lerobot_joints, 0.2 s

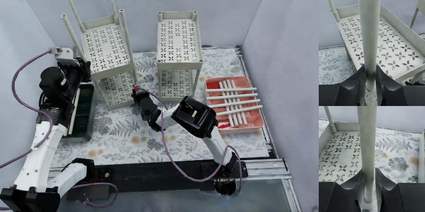R joints 55 125 62 67 39 -3, 399 82 126, 96 28 5, 28 -96 0, 14. L joints -9 56 61 -7 1 0, 349 248 373, 99 -16 -4, -16 -99 -1, 14. Camera -173 -25 929, 49 0 -87, -4 -100 -2
{"right_j1.pos": 55.5, "right_j2.pos": 124.8, "right_j3.pos": 62.1, "right_j4.pos": 66.7, "right_j5.pos": 38.9, "right_j6.pos": -2.6, "right_grip.pos": 16, "left_j1.pos": -9.3, "left_j2.pos": 55.9, "left_j3.pos": 60.7, "left_j4.pos": -7.0, "left_j5.pos": 0.5, "left_j6.pos": -0.4, "left_grip.pos": 16}

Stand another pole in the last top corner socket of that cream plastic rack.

{"right_j1.pos": 55.6, "right_j2.pos": 124.8, "right_j3.pos": 62.2, "right_j4.pos": 67.2, "right_j5.pos": 39.0, "right_j6.pos": -2.7, "right_grip.pos": 0, "left_j1.pos": -9.4, "left_j2.pos": 54.5, "left_j3.pos": 57.4, "left_j4.pos": -3.6, "left_j5.pos": 0.4, "left_j6.pos": -0.4, "left_grip.pos": 0}
